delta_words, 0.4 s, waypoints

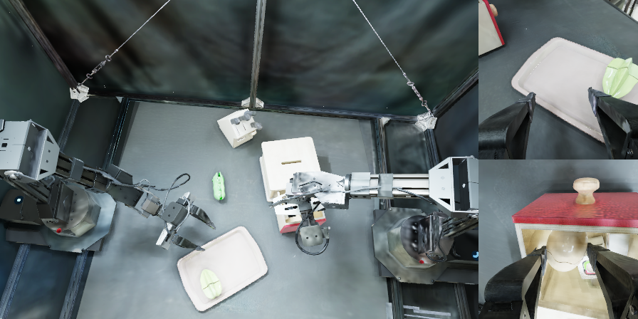R 198 859 246, 26 97 2, -96 26 -13, 39. L -72 864 167, 82 42 -39, -43 0 -90, 56. Camera 940, 2 91 42, 100 -2 0

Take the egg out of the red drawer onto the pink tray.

R left 18 up 67 ccw 1 tipleft 6 close 5 L right 0 tipaway 0 close 1
